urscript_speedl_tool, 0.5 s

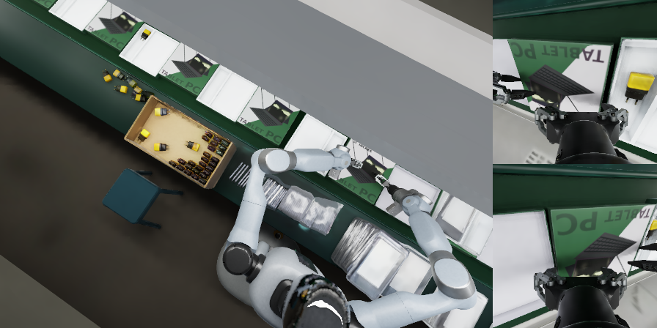R 695 1321 184, -5 84 54, -77 -38 51, 103. L 550 1313 280, 52 84 17, -77 38 51, 103. Camera 1368, 0 98 19, 100 0 0

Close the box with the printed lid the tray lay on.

speedl(in_tool([0.001, 0.013, 0.009, 0.01, 0.00, 0.00]), a=5) # right
rq_move(1) # right
speedl(in_tool([0.000, -0.019, 0.007, -0.01, 0.00, 0.00]), a=5) # left
rq_move(0) # left
